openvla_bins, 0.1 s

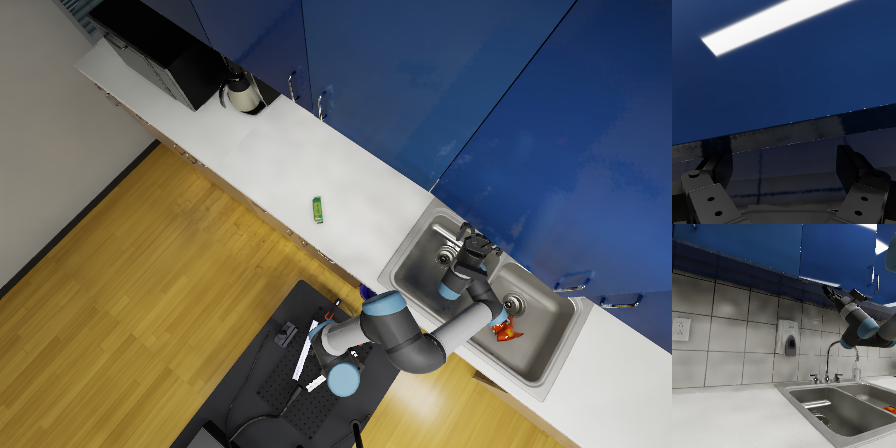R 449 -6 912, 25 -79 -56, 93 36 -10, 70. Camera 1445, 0 -27 -96

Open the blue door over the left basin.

125 131 127 128 128 128 209
